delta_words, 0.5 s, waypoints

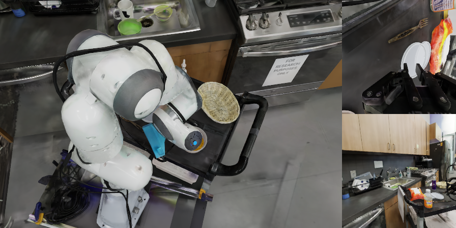R -57 1028 573, -39 69 60, -37 -72 59, 25. Camera 1078, 0 86 51, 100 0 0

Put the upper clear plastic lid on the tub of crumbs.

R right 7 down 23 away 10 tipaway 2 cw 1 open 1
